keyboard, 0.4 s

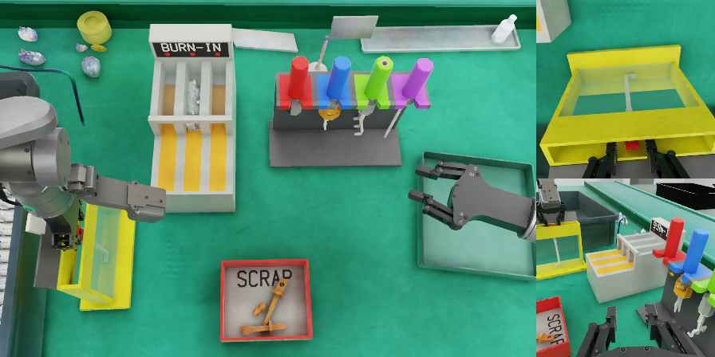R 224 586 233, -92 12 37, 36 -9 93, 30. L -268 660 187, -15 99 -1, 5 0 -100, 30. Camera 838, 2 93 38, 100 -2 0

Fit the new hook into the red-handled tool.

L> a2 f10 x1
